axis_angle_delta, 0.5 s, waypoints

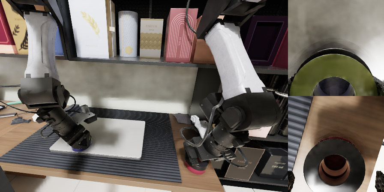R 244 -165 54, 37 11 -92, 27 -96 0, 93. L 276 276 41, 32 -20 -92, -50 -87 2, 71. Camera -81 11 398, 92 7 -38, 9 -100 4

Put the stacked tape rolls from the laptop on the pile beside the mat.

right position: -0.7 -2.9 5.4; rotation: -0.10 -0.99 -0.12 4.8; gripper: 9.4
left position: -0.8 -3.9 3.8; rotation: 0.36 -0.90 -0.26 5.3; gripper: 5.4
